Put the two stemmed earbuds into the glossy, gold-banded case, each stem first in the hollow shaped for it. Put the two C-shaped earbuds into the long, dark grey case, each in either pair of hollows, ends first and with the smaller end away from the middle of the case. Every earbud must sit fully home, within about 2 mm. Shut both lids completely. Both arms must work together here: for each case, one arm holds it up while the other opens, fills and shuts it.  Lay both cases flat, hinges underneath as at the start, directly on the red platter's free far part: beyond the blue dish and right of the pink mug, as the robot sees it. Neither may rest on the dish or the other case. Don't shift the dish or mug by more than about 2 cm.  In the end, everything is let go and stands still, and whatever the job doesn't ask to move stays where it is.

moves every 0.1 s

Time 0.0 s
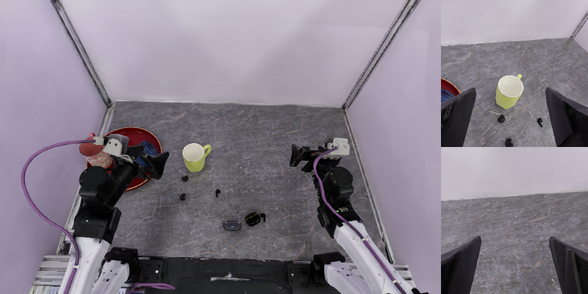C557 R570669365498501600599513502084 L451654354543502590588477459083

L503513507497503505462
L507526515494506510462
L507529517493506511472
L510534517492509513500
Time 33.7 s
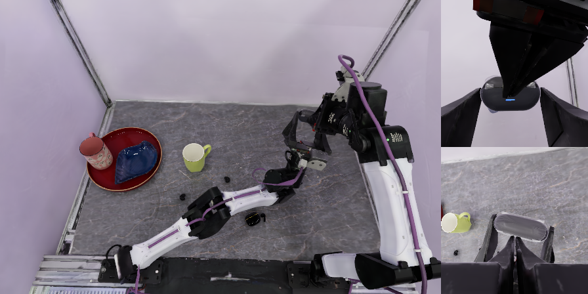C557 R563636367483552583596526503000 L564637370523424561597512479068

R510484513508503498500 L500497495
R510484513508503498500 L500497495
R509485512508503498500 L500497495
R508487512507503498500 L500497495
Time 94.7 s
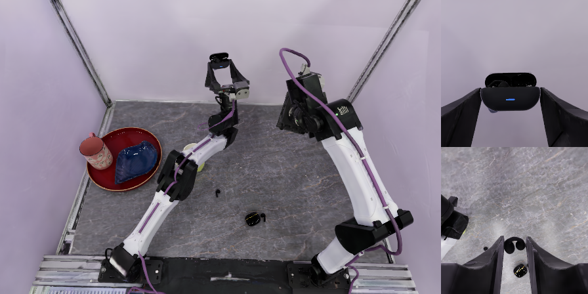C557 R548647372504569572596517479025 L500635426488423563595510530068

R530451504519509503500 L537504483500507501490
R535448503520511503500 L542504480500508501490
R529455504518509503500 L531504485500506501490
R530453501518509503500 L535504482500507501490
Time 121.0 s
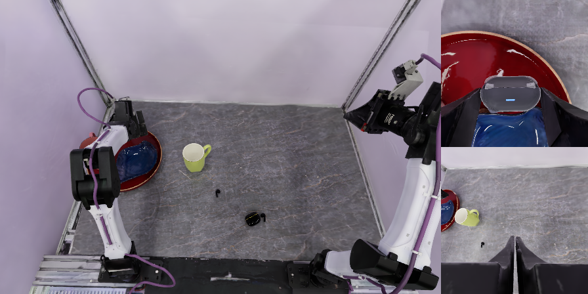C557 R583625362465540585591536521000 L409717412477574563595502532068

L502498501
L502498500
L502498500
L501498499
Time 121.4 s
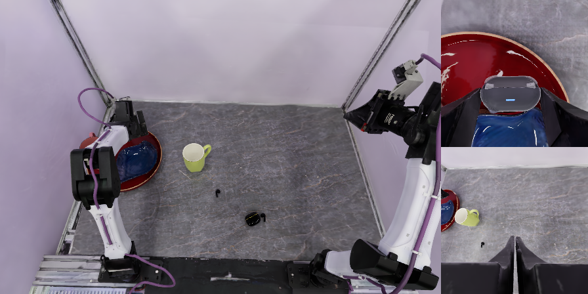C557 R583625362465540585591536521000 L409717412477574564595502532068

L500498499
L500498499
L500498499
L500498499
L500498499
L500498499
L500498499
L500498499
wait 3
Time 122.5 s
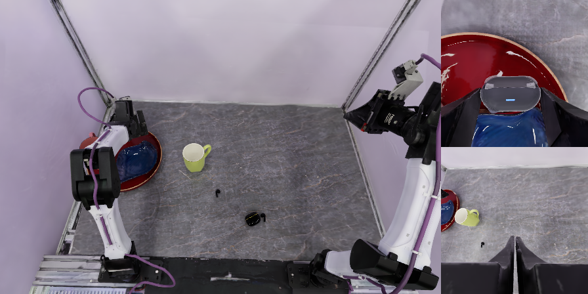C557 R583625362465540585591536521000 L410716412477573564595502531068

hold
hold
hold
hold
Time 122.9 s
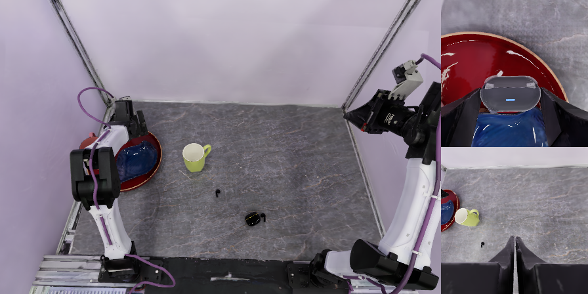C557 R583625362465540585591536521000 L410716412477574564595502531068

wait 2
L499504501
L499507502
L499507502
L499510502
L499513503
L498513503
L498514505
L498516506
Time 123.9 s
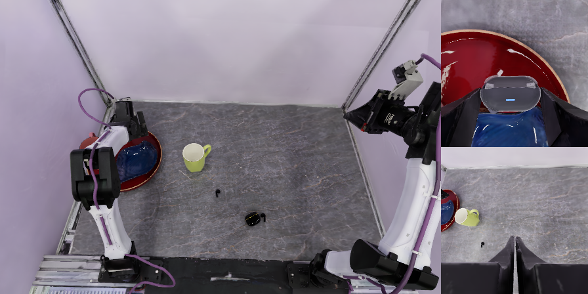C557 R583625362465540585591536521000 L410717411477574563595502531068

L498517506
L498520506
L497523505
L498524504
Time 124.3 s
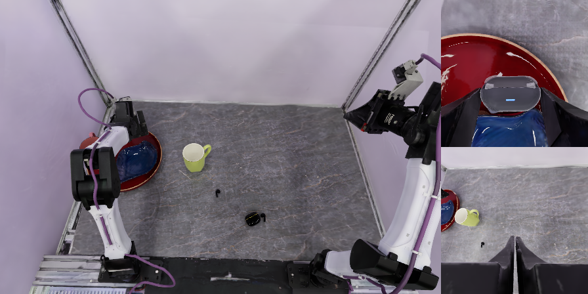C557 R583625362465540585591536521000 L410717412477572565595502531068

L498527504
L498529504
L498527504
L498527504
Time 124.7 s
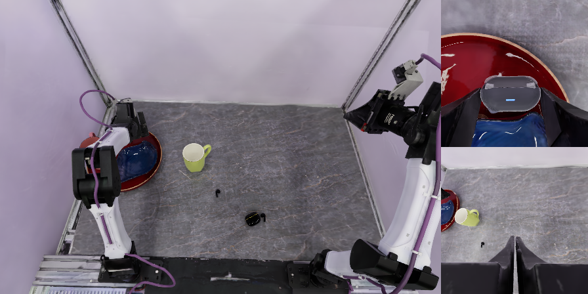C557 R583625362465540585591536521000 L410719413477573565595502531068

L499526503
L499526503
L499527502
L498528502
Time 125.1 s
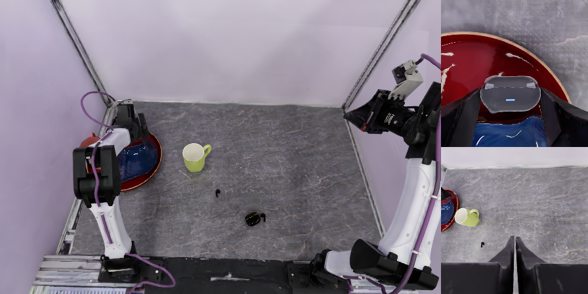C557 R583625362465540585591536521000 L410721413477573565595502531068

L498528503
L499528503
L499527503
L499524502498500500514
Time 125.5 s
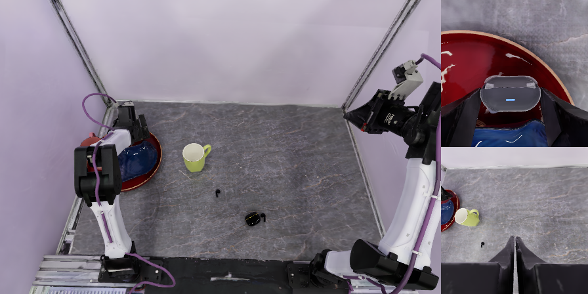C557 R583625362465540585591536521000 L410724413477573565595502531068

L498522502498500500514
L498520502499500500512
L498520501
L499520501
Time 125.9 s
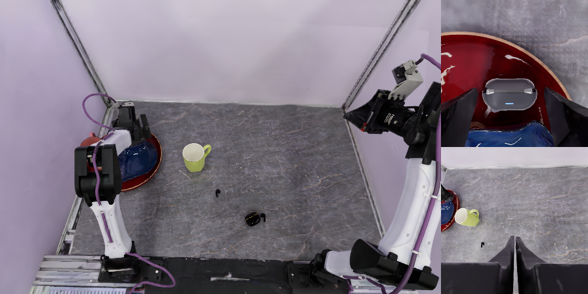C557 R583625362465540585591536521000 L410724413477572565595502531080

L499520500
L499519500
L499513499
L500506500
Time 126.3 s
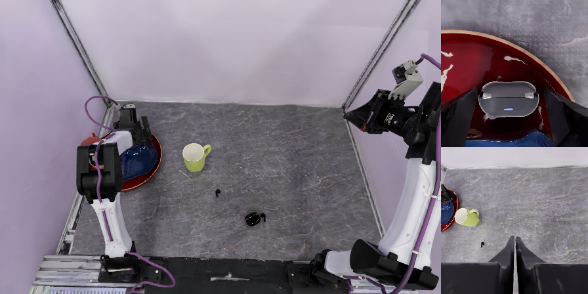C557 R583625362465540585591536521000 L410727414477572565595502531080

L500500500500500500500
L500500500
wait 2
L500494499
L501488498
L501482497
L501476496
L501459494
L502443492
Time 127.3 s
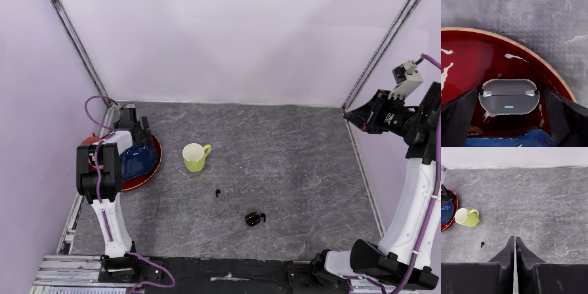C557 R583625362465540585591536521000 L410727412477574563595502531080

L512425492502502500482
L511429498505502500482
L519424498505504501486
L530442497503506500500
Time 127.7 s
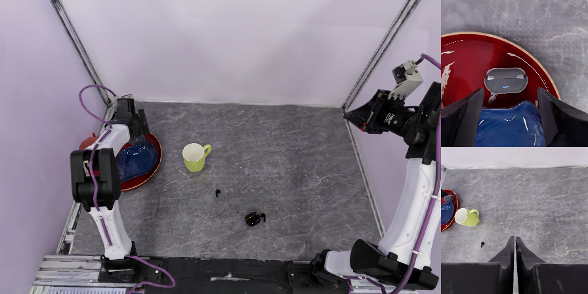C557 R583625362465540585591536521000 L413712412479573565596502529063

L539456495501509500500
L546464493502510500500
L532468495502507500500
L531467495503507500500
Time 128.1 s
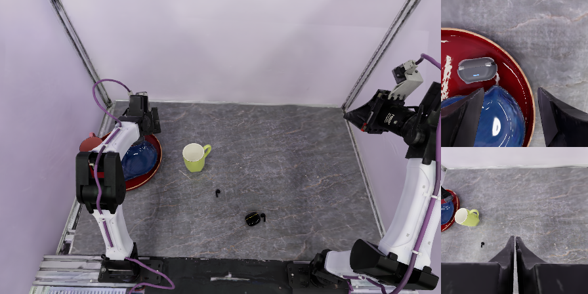C557 R583625362465540585591536521000 L427709410486575565598502518063

L532467494504508500500
L538465493504509500500
L530465495505508500500
L534467492504509500500
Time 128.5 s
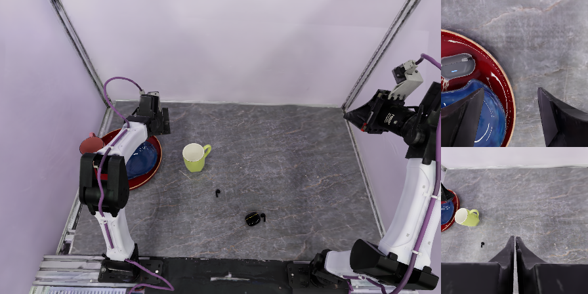C557 R583625362465540585591536521000 L436706409491575566599502511063

L533470490504509500500
L538471487503510500500
L528472489503508499500
L532474486503509499500
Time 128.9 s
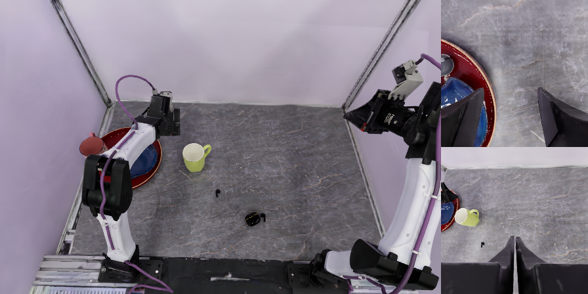C557 R583625362465540585591536521000 L449703407499574567600502500063

L532476484502509499500
L537476481502510500500
L528477484502508500500
L531477481502509500500
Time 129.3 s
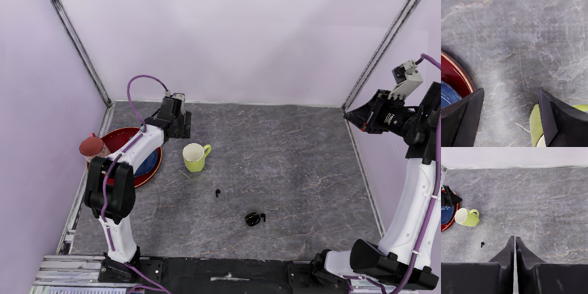C557 R583625362465540585591536521000 L460702403505574567600502490063

L530478479502509499500
L533478476502510499500
L525478481502508499500
L529478479503509499500
